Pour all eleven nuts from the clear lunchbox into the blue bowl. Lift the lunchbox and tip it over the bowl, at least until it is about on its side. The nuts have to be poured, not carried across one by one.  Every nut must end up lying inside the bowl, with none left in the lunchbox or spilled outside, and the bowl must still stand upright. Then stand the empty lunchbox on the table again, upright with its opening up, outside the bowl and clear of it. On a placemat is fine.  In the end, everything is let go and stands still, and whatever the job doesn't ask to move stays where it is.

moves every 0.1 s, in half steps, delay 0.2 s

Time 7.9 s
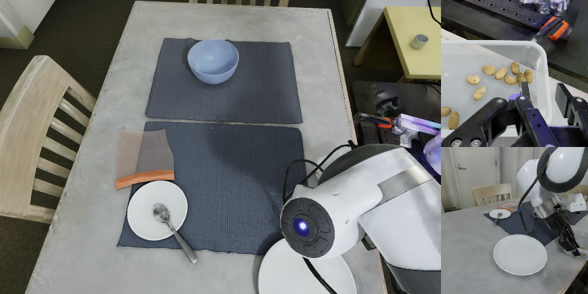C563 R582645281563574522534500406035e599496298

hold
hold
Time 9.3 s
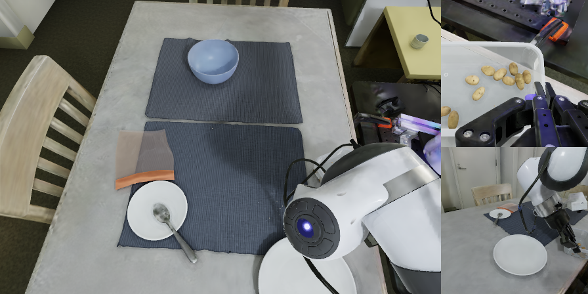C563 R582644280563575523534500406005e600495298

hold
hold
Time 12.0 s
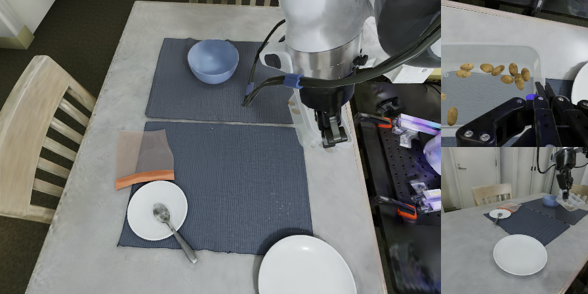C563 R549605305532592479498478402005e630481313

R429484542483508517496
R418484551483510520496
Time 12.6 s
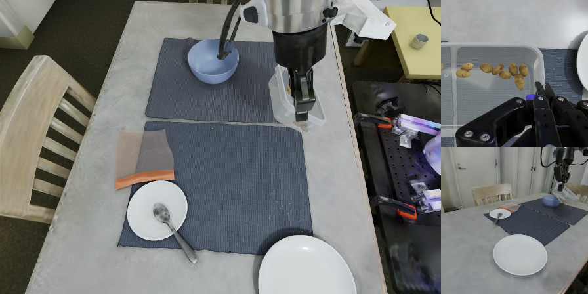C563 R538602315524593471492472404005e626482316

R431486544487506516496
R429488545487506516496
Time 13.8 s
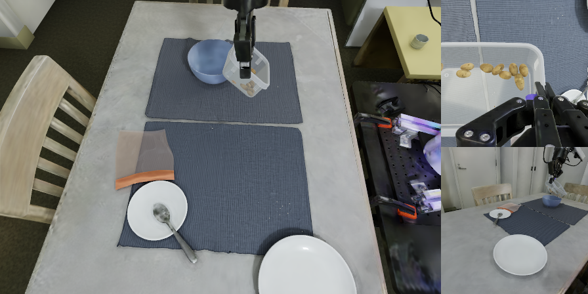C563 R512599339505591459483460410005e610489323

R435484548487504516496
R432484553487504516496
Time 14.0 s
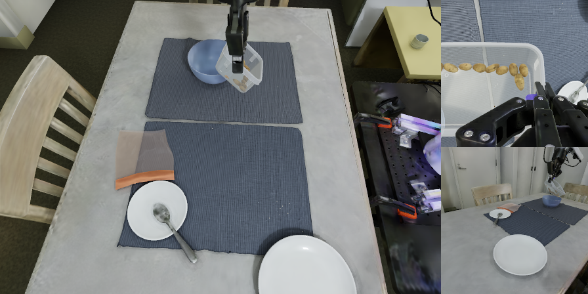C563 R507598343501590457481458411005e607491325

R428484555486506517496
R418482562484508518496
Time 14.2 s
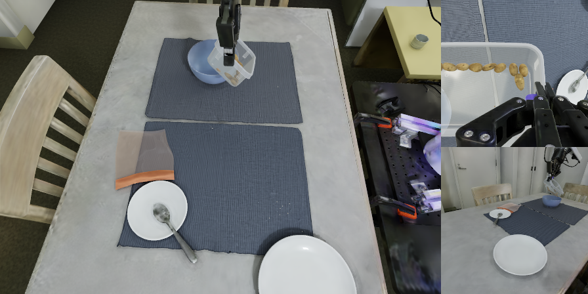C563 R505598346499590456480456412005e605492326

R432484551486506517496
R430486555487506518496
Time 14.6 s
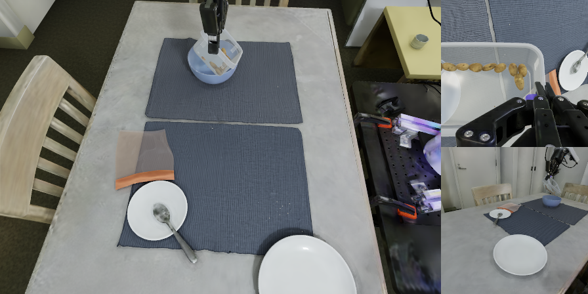C563 R496597355493587452478451416005e598498331

R432484553486506520496
R438484551486508520496
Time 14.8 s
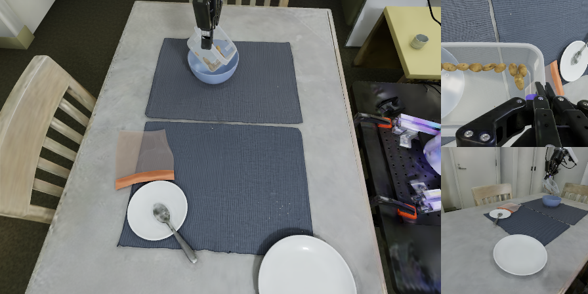C563 R492597358489586450477449417005e597499332

R442484544487508521496
R445482541486508523496
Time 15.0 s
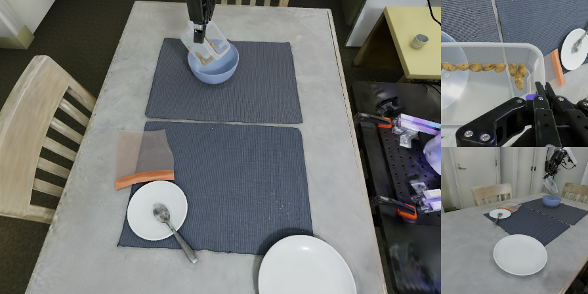C563 R488597363485584448475446419005e594503335

R449482537487506521496
R455482531489506520496
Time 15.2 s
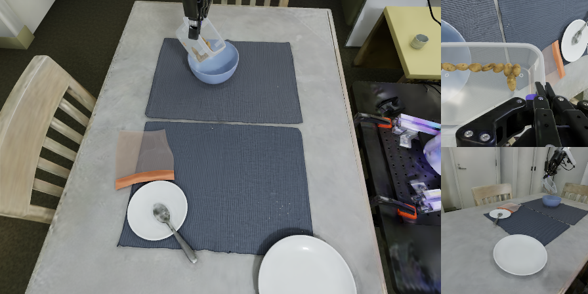C563 R485598366481583447475444421005e592505337

R460480525490504518496
R465480521490504518496
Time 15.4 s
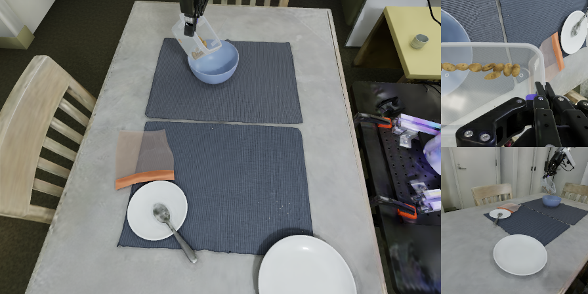C563 R483598368479582446474442422005e592506338

R469480517491502517496
R472480517490504518496
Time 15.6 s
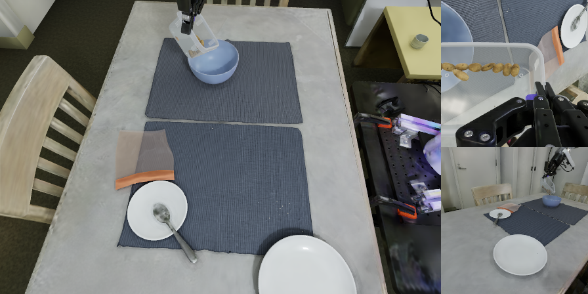C563 R481598370476580446474441424005e591508340

R472480517489506520496
R472480520487508521496
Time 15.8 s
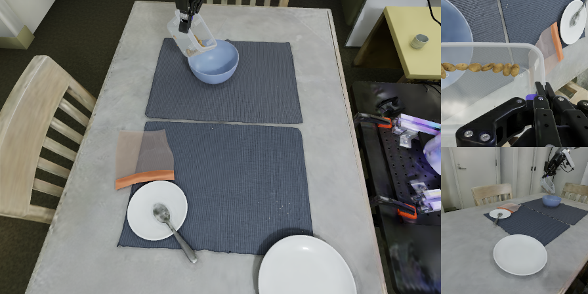C563 R480598370475580445474440425005e590509340

R476480518491506520496
R479482515493504518496
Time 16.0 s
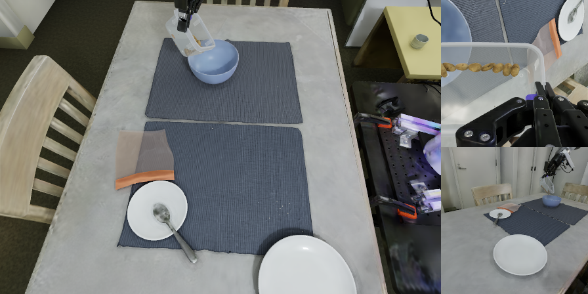C563 R479598371472578443473437427005e590509341

R480480511496502516496
R482480507497502514496
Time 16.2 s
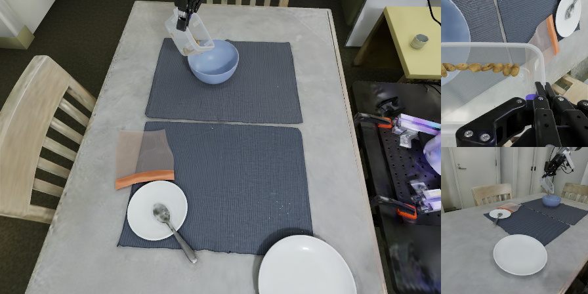C563 R479598372470576443473436428005e591509342

R482480507497502514496
R482482507497502514496
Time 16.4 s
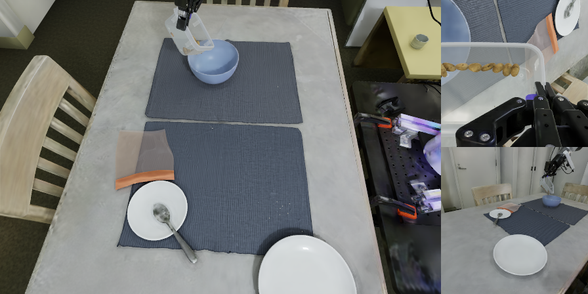C563 R479598372470576442474435428005e591510342

R486484508500502511496
R491490508500502508496
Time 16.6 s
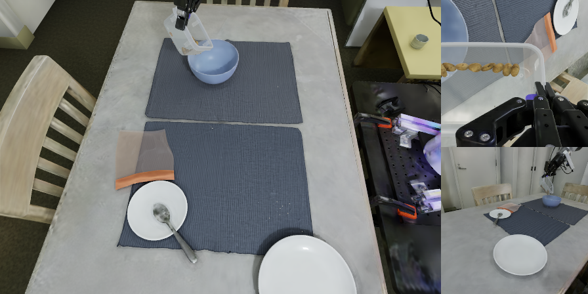C563 R478596372468575442475434429005e591510343

R496494504
R499496499
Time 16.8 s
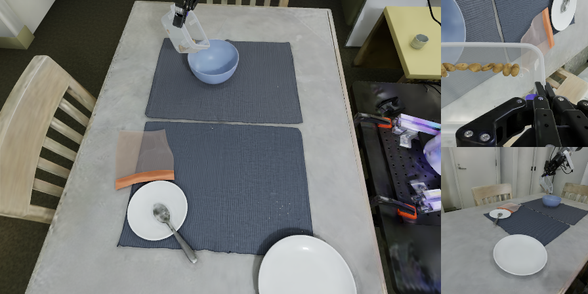C563 R477596373466574442476433429005e591510343

R501498496
R501498496
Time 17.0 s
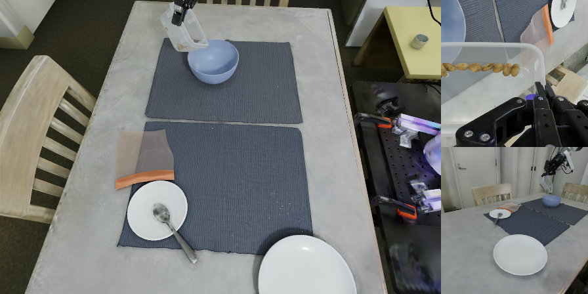C563 R476595373465573442477433430005e591510344

R503498497
R504498499
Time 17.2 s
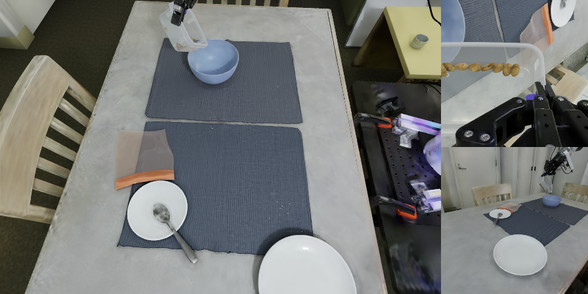C563 R476595373465573442477433429005e591510343

R504500499
R504500499
R504500499
R504502499
R506502497
R514500497500500506496
R521496499497500514496
R538492499494500528496
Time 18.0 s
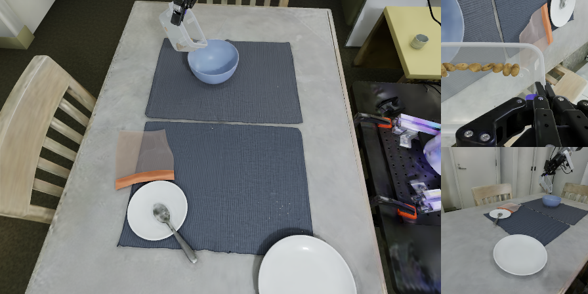C563 R476595373464573442477433429005e592509343

R554490500493500541496
R568492500491500548496
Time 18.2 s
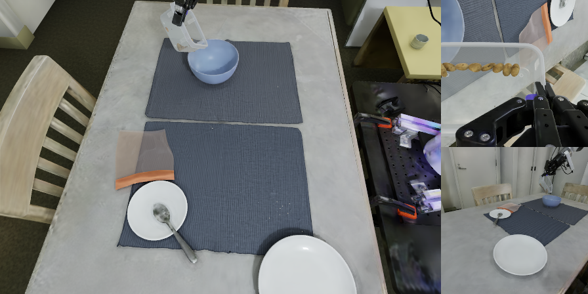C563 R477595373461571441481431430005e593507343

R574494497491500551496
R569498496491500551496
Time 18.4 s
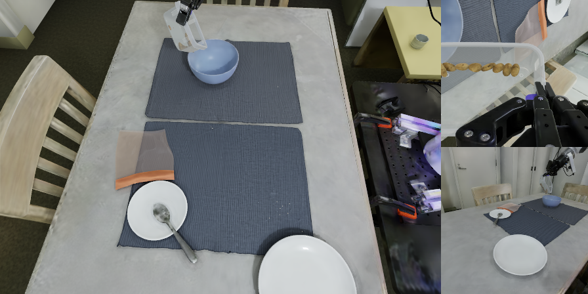C563 R481595374453564440489428432005e597504343

R559500497493500549496
R550502496493500547496
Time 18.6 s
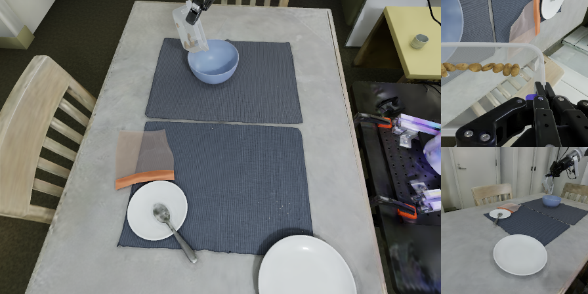C563 R486595374445556438498425434005e601501344

R541500496493498544496
R535496496491498542496
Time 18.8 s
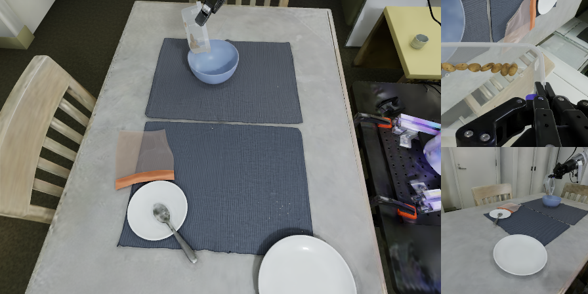C563 R491596375439549438506425435005e603500345

R531494500493496541496
R528494503491498540496
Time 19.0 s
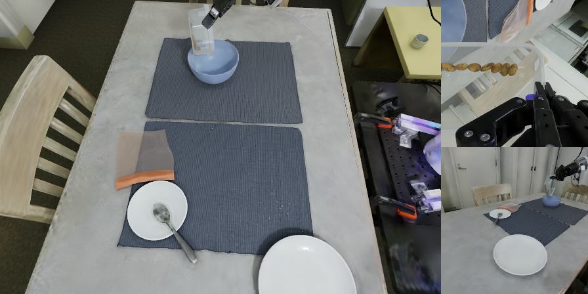C563 R494598374434542437513425436005e605500347

R528496506493498538496
R527500507493498538496
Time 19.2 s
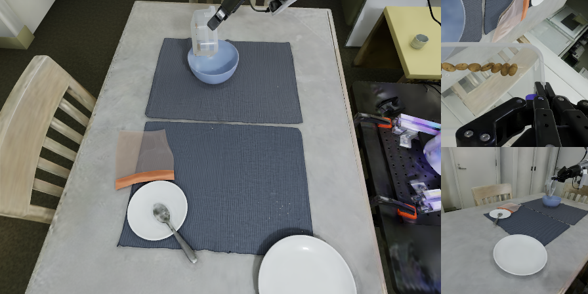C563 R497598374431535437520425437005e606500348

R527504510493498538496
R525508511491498540496
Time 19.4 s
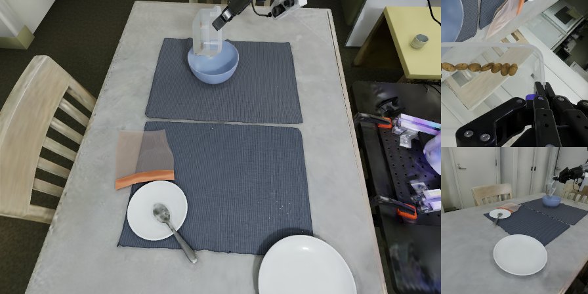C563 R499598374429530436525426437005e607500349

R525512511491498540496
R525512514491498540496
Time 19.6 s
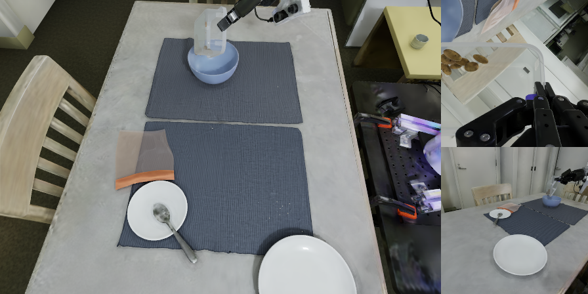C563 R501598374427524436531427438005e607501351

R525512514491498540496
R514506514493498530496
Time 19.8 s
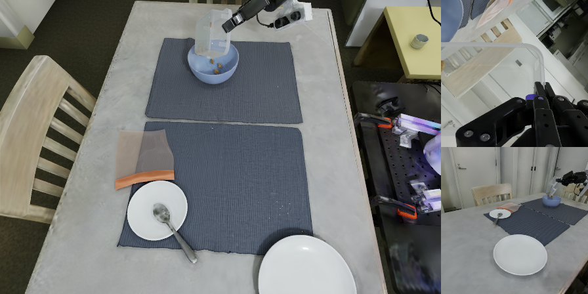C563 R505600375425515435538430440005e607503355

R511504514493498530496
R508500514494498528496
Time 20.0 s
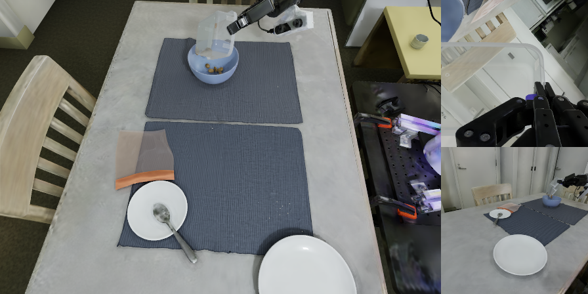C563 R507602375424508435543432441005e607505357

R508498514494498528496
R508500517494498525496
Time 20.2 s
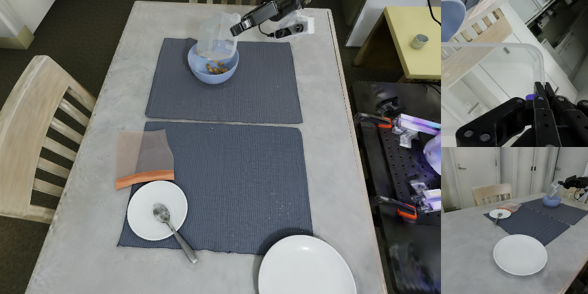C563 R508602375424505435546433441005e607507359

R507498518494498525496
R508496520493498527496
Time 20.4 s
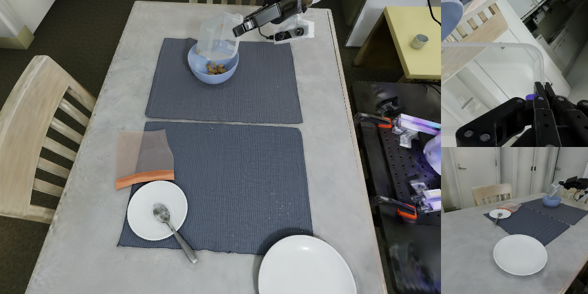C563 R510602375424500435550435442005e607508361

R507492521494498528496
R503494520494498523496
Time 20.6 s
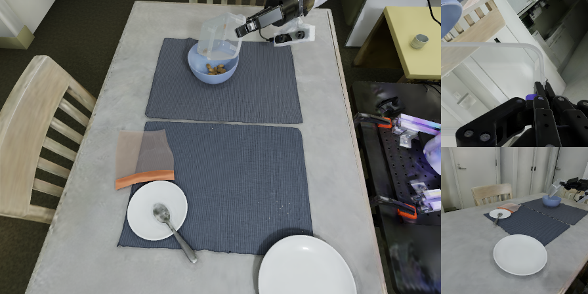C563 R511602375424497435552436443005e607510362

R497496520496498516496
R491496517497498511496
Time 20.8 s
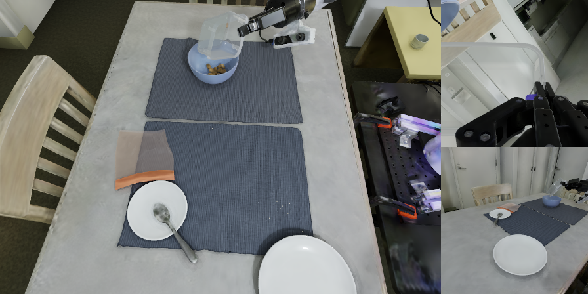C563 R513602375424493435555438443005e608511364

R490494516499498510496
R490492516499498510496
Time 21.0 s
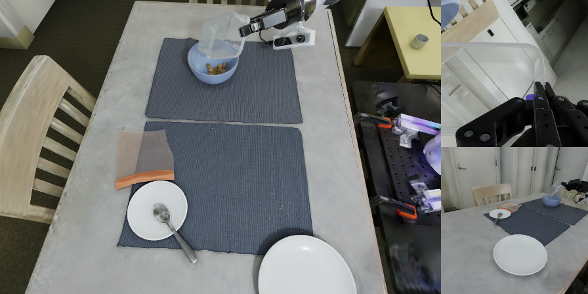C563 R513603375424491435556439444005e608512365

R491492517497498508496
R493496516497498508496
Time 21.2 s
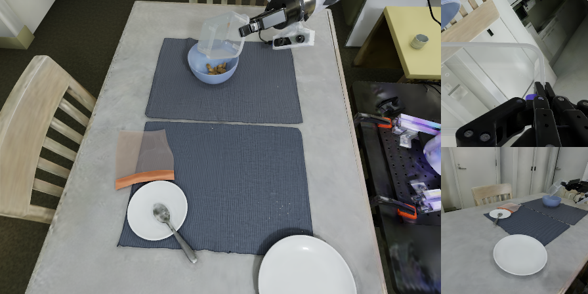C563 R513602375425491435556440444005e608512365

R496500513
R497504506
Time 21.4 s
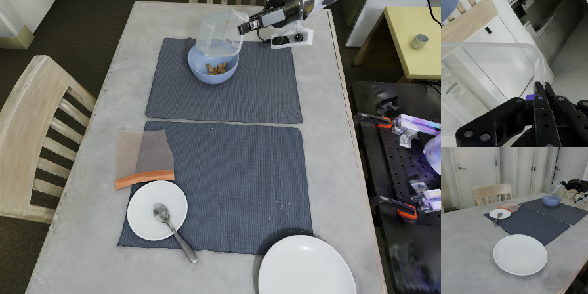C563 R512601377425489435558441444005e607513366

hold
hold
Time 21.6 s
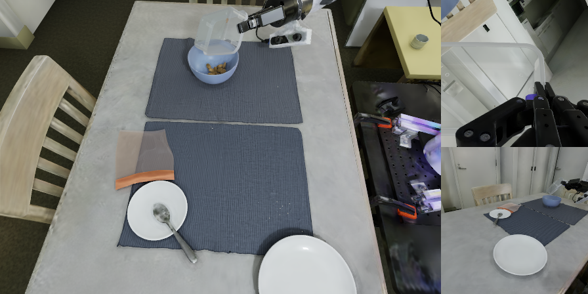C563 R512602378425487435559441445005e607515367

R500496497
R501494499
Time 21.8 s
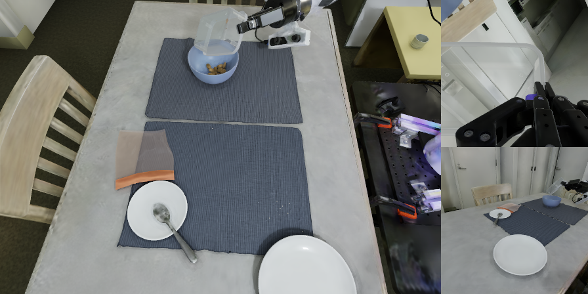C563 R512602378426486434559441445005e607516367

R501496499
R501496499
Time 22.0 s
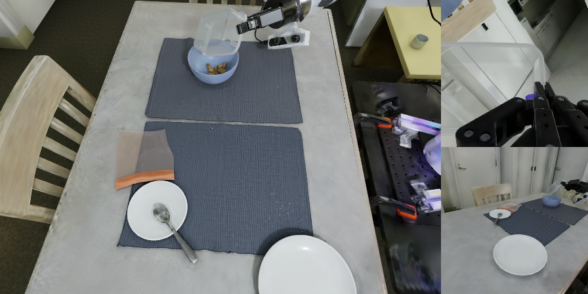C563 R512602378426486434559441445005e607516367

R503496497
R503496497
R503496497
R503498497
R503498497
R503500497
R503500497
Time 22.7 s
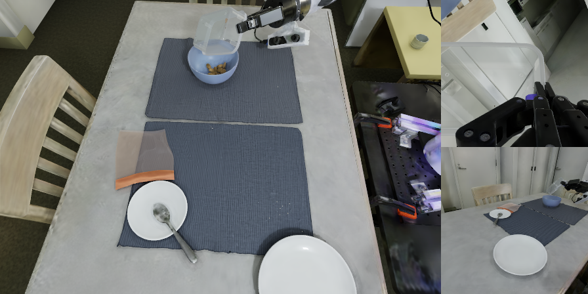C563 R511602378426486434560442445005e607516367

R503502497
hold
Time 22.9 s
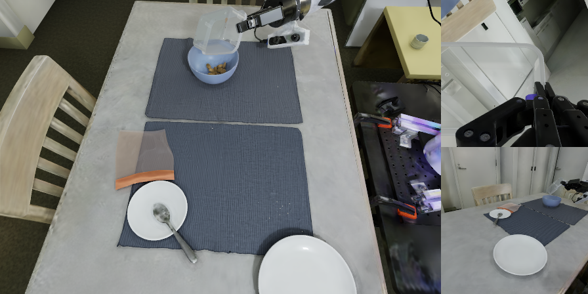C563 R512601378426486434560442445005e607515367

hold
hold
